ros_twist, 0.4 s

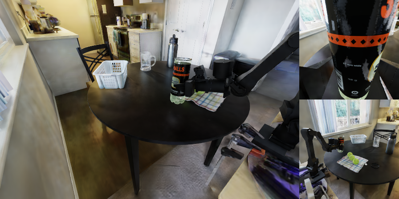R 410 146 136, 92 33 -21, 31 -94 -15, 71. Camera 66 591 410, 66 -51 -56, -61 -79 0

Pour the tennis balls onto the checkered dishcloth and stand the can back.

twist: {linear: {x: -0.013, y: 0.003, z: -0.066}, angular: {x: -0.22, y: -0.18, z: 0.08}}
gripper: {position: 0.060}
